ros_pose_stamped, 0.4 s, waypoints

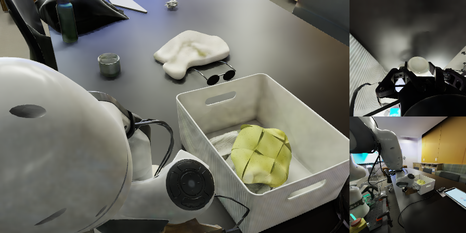R 475 124 52, 4 54 -84, -100 7 0, 64. Camera 329 -349 695, 28 74 -61, 93 -36 0
pose: {position: {x: 0.4747, y: 0.1242, z: 0.0520}, orientation: {x: -0.655, y: 0.701, z: 0.193, w: 0.206}}
gripper: {position: 0.0639}

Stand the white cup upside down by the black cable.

pose: {position: {x: 0.4610, y: 0.1027, z: 0.1020}, orientation: {x: -0.685, y: 0.725, z: 0.050, w: 0.052}}
gripper: {position: 0.0240}
